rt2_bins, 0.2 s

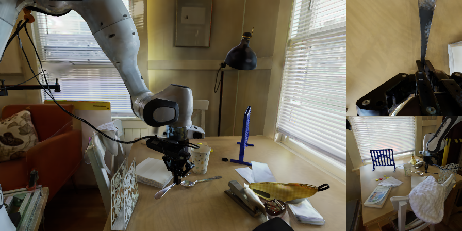R 540 67 47, 1 3 -100, -48 88 2, 8. Camera 266 -515 440, 39 89 -23, 92 -40 2

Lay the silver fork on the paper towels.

0 126 145 130 128 128 134 255
